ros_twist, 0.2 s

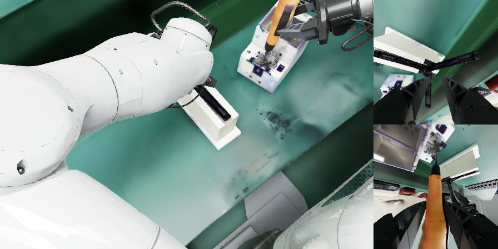R 379 -266 252, 58 63 -52, -73 68 0, 35. L 442 -39 182, 35 -26 -90, 84 52 17, 37. Camera 107 203 860, 31 -24 -92, -61 -79 0

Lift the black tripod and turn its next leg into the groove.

right_twist: {linear: {x: 0.001, y: 0.002, z: 0.014}, angular: {x: 0.00, y: 0.00, z: 0.00}}
right_gripper: {position: 0.000}
left_twist: {linear: {x: 0.005, y: 0.017, z: 0.009}, angular: {x: -0.06, y: 0.00, z: 0.00}}
left_gripper: {position: 0.038}
